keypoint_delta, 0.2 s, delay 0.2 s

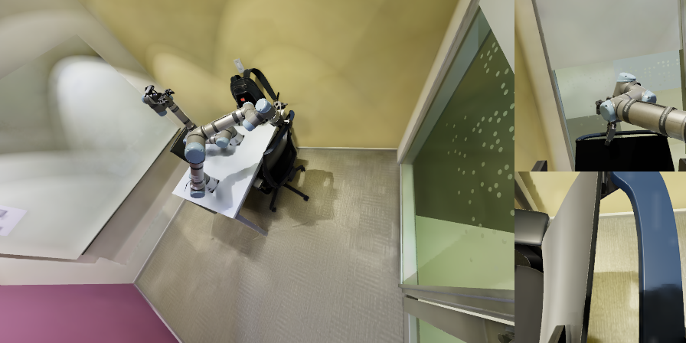R -112 716 876, 19 91 37, 90 -1 -44, 74. L -846 294 1128, 93 14 -35, -37 16 -92, 87. Camera 978, -34 74 58, 91 42 0

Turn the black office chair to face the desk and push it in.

R499499509493500504502500502 L500500500500500500500500500
